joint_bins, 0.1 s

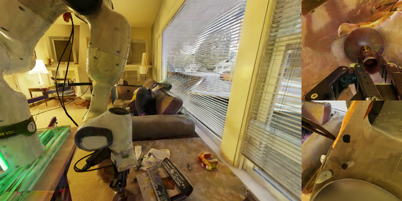R joints -9 46 -4 -148 -15 194 32, 342 -59 91, -1 2 -100, 49 87 1, 28. Camera 346 -469 579, 26 93 -27, 96 -26 2

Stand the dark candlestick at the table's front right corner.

128 128 128 128 128 128 128 0
